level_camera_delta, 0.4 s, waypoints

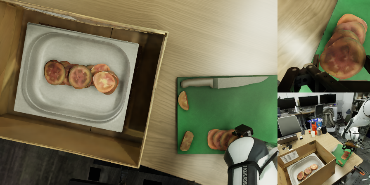R 235 1196 -302, -28 96 -3, -40 -9 91, 76. Camera 1256, -6 99 -12, 100 6 0

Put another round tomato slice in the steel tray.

R452378523500501498501
